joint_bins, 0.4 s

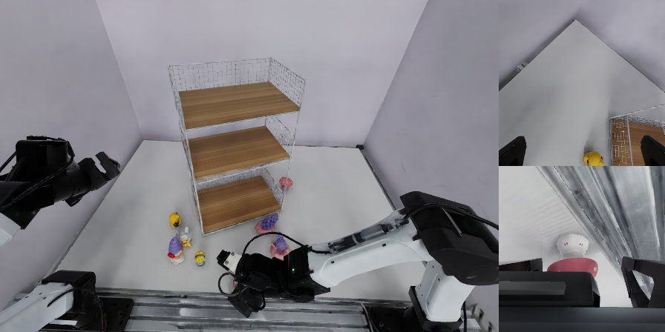R joints 85 109 59 -7 14 20, 77 32 38, 28 50 -82, -88 48 0, 86. L joints -1 40 45 -40 -5 -39, 256 411 252, 82 9 -57, 40 -81 44, 97. Camera -162 16 672, 75 0 -66, 3 -100 2

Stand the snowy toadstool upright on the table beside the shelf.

127 129 129 127 126 128 202 128 128 128 128 128 128 254
